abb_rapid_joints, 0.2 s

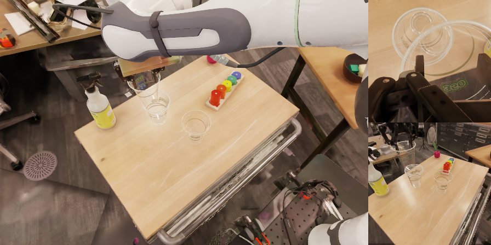R joints 10 23 6 -89 -3 113 33, 654 171 227, 1 -2 -100, 28 96 -1, 56. Camera 209 385 768, 42 -34 -84, -62 -78 0
MoveAbsJ [9.6,22.7,6.3,-88.9,-3.2,112.8,33.4], vmax, fine, tool0;
g_MoveTo 55.6;

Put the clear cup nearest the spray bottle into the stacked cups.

MoveAbsJ [8.0,21.2,6.4,-89.7,-1.4,111.7,30.7], vmax, fine, tool0;
